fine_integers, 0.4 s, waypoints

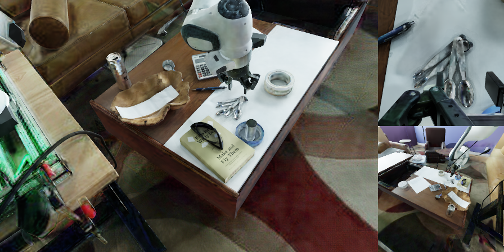R 641 -182 99, 24 11 -97, 39 -92 -1, 51. Camera 148 -593 716, 34 52 -79, 76 -65 -10
64061,-18209,9899,-29963,-6063,-3956,5136

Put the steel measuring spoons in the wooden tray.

64202,-18350,2012,-30062,-5745,-4287,5202
